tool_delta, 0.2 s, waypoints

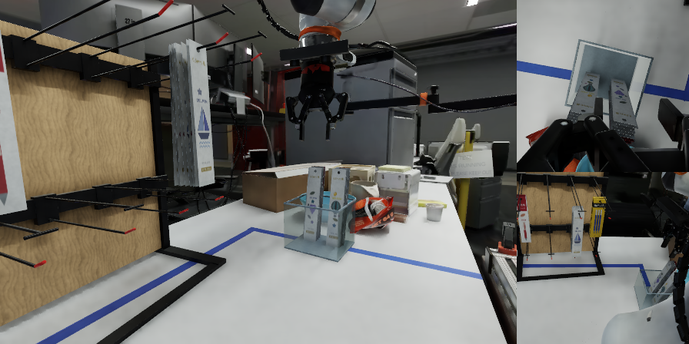R 131 3 610, -6 99 -13, -92 0 40, 53. Camera 267, 0 13 99, 100 2 0

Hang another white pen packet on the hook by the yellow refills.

R480512523497504517501
